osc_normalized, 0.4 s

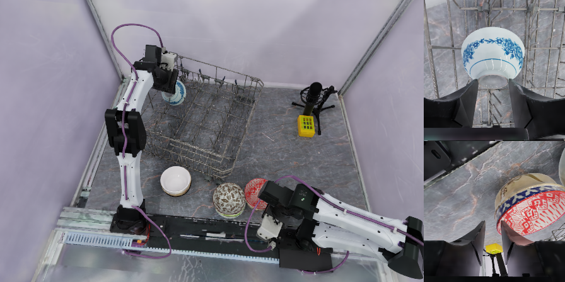R 106 -191 85, 13 9 -99, 42 90 14, 26. L 553 272 148, 58 -19 -79, -29 -96 2, 48. Camera -161 27 940, 51 4 -86, 9 -100 1

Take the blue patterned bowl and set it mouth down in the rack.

[-0.002, 0.000, -0.001, -0.002, -0.001, -0.002, 0.38, -0.004, -0.001, 0.002, -0.004, 0.003, -0.004, 0.88]
